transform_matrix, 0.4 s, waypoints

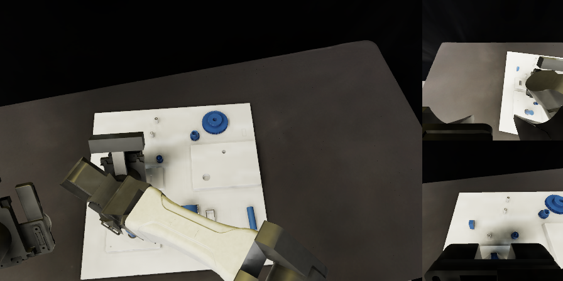R 451 92 35, 75 -13 -65, -18 -98 0, 10. L 336 252 210, 71 1 -70, -1 -100 -2, 74. Camera 146 -1 754, 44 -11 -89, -25 -97 -1
right matrix: 0.640 -0.178 0.748 0.451 -0.118 -0.984 -0.134 0.092 0.759 -0.003 -0.651 0.035; gripper: 0.010
left matrix: 0.701 -0.005 0.713 0.336 -0.016 -1.000 0.008 0.252 0.713 -0.017 -0.701 0.210; gripper: 0.074

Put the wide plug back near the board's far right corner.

right matrix: 0.646 -0.177 0.743 0.453 -0.121 -0.984 -0.129 0.088 0.754 -0.007 -0.657 0.102; gripper: 0.000
left matrix: 0.702 -0.005 0.712 0.336 -0.015 -1.000 0.008 0.252 0.712 -0.016 -0.702 0.210
